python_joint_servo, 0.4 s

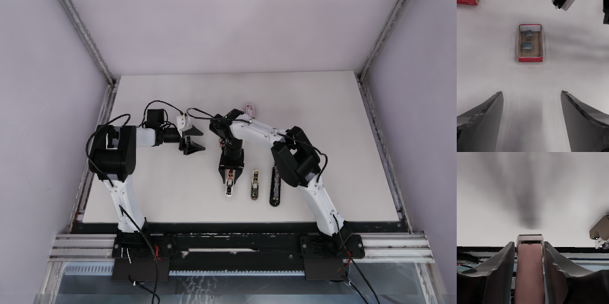R joints 44 134 109 -74 -14 49, 231 20 44, -28 8 -96, -10 -99 -5, 26. L joints -4 117 59 5 71 51, 392 135 50, 15 -95 -26, -99 -16 0, 60. Camera -167 -6 957, 49 3 -87, 0 -100 -3
right.servo_j([0.774, 2.332, 1.900, -1.288, -0.252, 0.863])
right.gripper.move(0.026)
left.servo_j([-0.067, 2.045, 1.038, 0.082, 1.231, 0.892])
left.gripper.move(0.060)

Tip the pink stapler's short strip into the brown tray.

right.servo_j([0.758, 2.355, 1.861, -1.326, -0.294, 0.855])
right.gripper.move(0.000)
left.gripper.move(0.059)
